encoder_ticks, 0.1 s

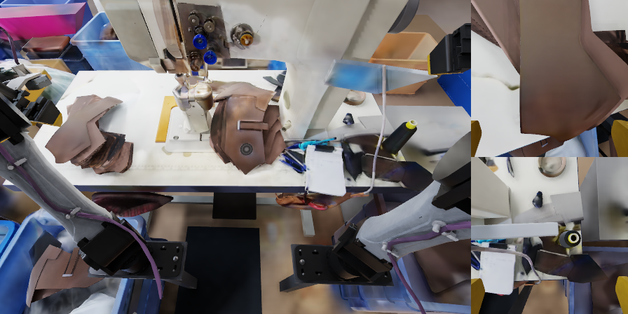R joints -40 89 110 -87 -19 -36, 274 -394 314, 50 0 -87, -1 -100 0, 93. L joints 49 129 125 -92 16 61, 301 513 134, 14 -25 -96, -21 -95 22, 92. Camera -84 -1 553, 56 2 -83, 3 -100 -1
1593,3059,3301,1054,1836,1641,93,2609,3517,3475,1000,2225,2746,92

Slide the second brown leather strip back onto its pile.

1593,3059,3301,1054,1836,1641,93,2609,3506,3453,1016,2222,2744,93
